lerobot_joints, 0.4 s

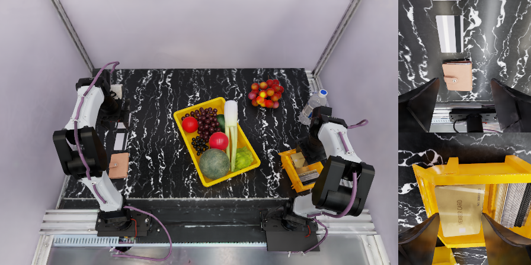R joints -17 83 55 -57 14 58, 225 -385 82, 3 -26 -96, -97 -25 4, 56. L joints 7 104 91 -67 2 7, 341 350 140, 18 -1 -98, 1 -100 1, 71. Camera -172 14 963, 50 1 -86, 0 -100 -1
{"right_j1.pos": -16.5, "right_j2.pos": 82.7, "right_j3.pos": 55.1, "right_j4.pos": -56.6, "right_j5.pos": 14.1, "right_j6.pos": 57.7, "right_grip.pos": 63, "left_j1.pos": 7.1, "left_j2.pos": 103.8, "left_j3.pos": 90.9, "left_j4.pos": -67.1, "left_j5.pos": 2.2, "left_j6.pos": 6.7, "left_grip.pos": 81}

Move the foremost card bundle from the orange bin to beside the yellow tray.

{"right_j1.pos": -22.1, "right_j2.pos": 75.7, "right_j3.pos": 50.3, "right_j4.pos": -59.1, "right_j5.pos": 13.3, "right_j6.pos": 51.3, "right_grip.pos": 51, "left_j1.pos": 7.1, "left_j2.pos": 103.8, "left_j3.pos": 90.9, "left_j4.pos": -67.1, "left_j5.pos": 2.2, "left_j6.pos": 6.7, "left_grip.pos": 81}
